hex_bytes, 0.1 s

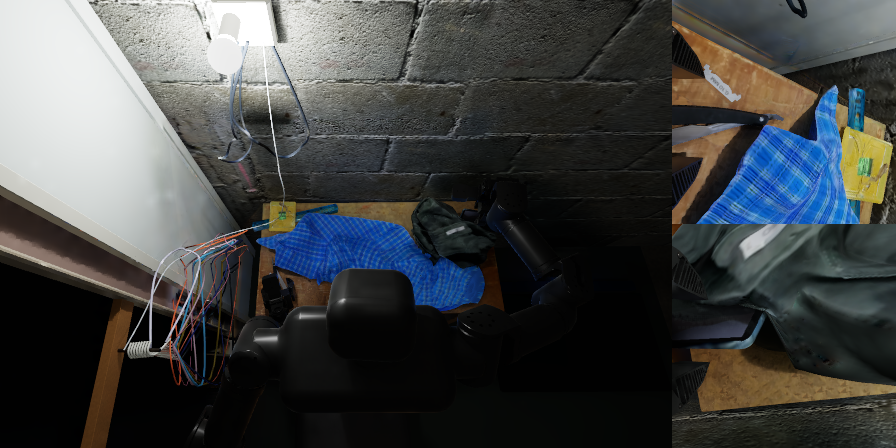R 493 1178 510, 9 100 4, 15 -5 99, 50. L -215 1287 289, -19 73 65, 96 0 28, 63. Camera 1306, -1 93 37, 100 1 0

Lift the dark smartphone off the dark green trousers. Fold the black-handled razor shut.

7FE80281A7FC7F98017837F97FE814800800800551
